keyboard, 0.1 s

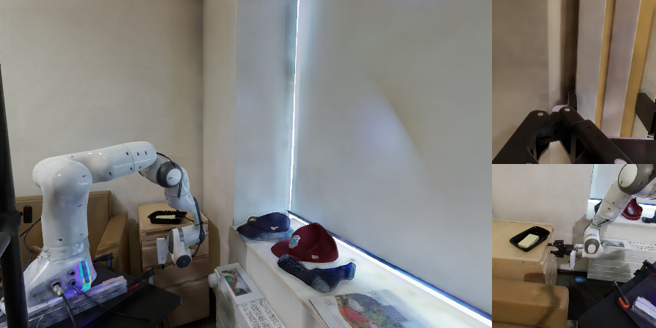R -426 611 1369, -42 4 91, -2 -100 3, 63. Camera 543, 0 13 99, 100 -1 0

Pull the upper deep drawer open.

> d3 s7 x1
